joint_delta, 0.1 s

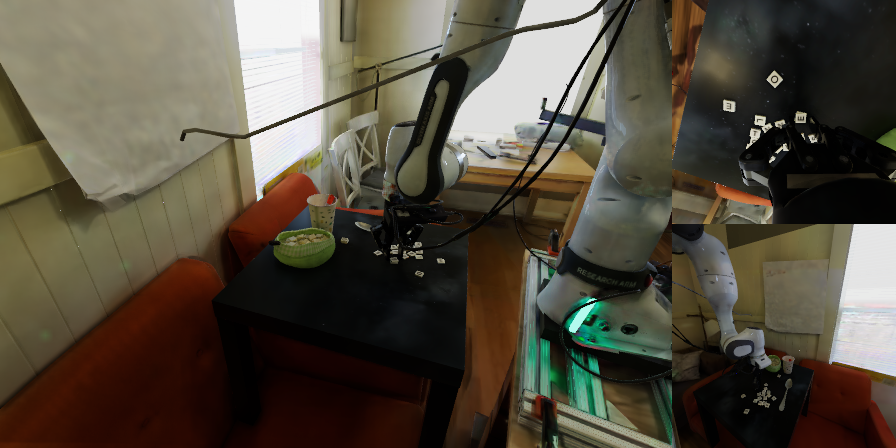R joints -9 20 -1 -153 4 173 38, 400 -75 20, 1 0 -100, 78 63 0, 32. Camera 181 659 518, 42 -78 -47, -88 -48 0

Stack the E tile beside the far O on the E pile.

R502485497496499489501499
